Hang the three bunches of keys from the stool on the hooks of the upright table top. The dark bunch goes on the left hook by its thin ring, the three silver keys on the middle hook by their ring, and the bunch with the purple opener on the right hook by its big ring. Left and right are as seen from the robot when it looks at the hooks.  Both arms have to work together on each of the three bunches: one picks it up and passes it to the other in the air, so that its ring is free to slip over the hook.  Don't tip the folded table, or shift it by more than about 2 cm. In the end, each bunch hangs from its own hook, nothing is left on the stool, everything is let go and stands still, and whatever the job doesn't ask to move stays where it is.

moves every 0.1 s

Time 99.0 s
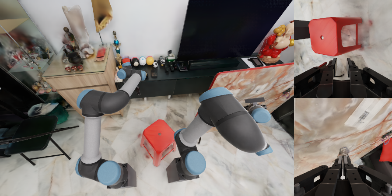C552 R696681369558554561579446473002 L476716432530586460453550573021

R576472525529502483498 L491488503
R566479525528500484498 L491488502
R547487519521499488498 L493489502
R530493513514499492498 L495491501
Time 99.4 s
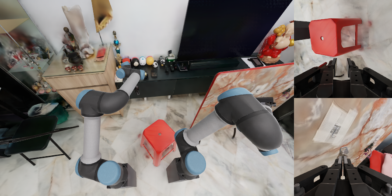C552 R712676375564531570572444459002 L473715432530586460453550573021

R516497507508499496498 L498492501
R508499503504500498498 L499493501
R504500501 L500493501
R502500501 L500494501
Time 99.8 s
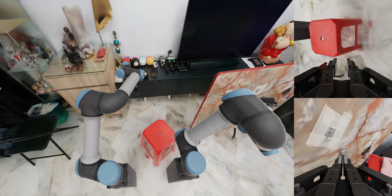C552 R715675376565526572571445456002 L473714432530586460453550573021

L500494501
L500496500
L500497500
hold
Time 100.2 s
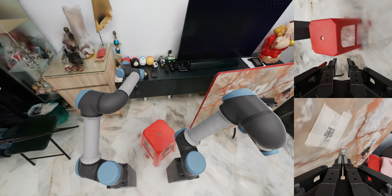C552 R715675376565526572571445456002 L473713433531587461453550573021

hold
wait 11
R501500504
R502500508
R503500511
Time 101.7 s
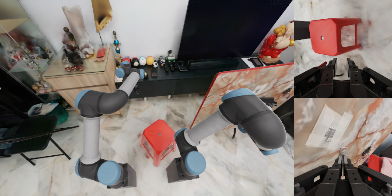C552 R715675377565526572571445456002 L473712433531587461453550573021

R504501512
R504501512
R504502512
R504502511
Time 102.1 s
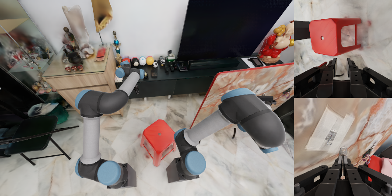C552 R715675380565526572571444456002 L473713433531587460453550573021

R504502510
R504502509
R503502509
R503502507
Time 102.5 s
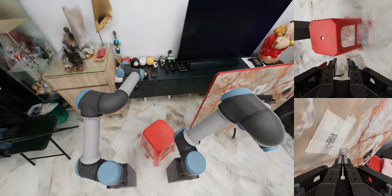C552 R716675382565526572571444456002 L473713432531587460453550573021

R503502507
R503502506
R503502506
R503502505
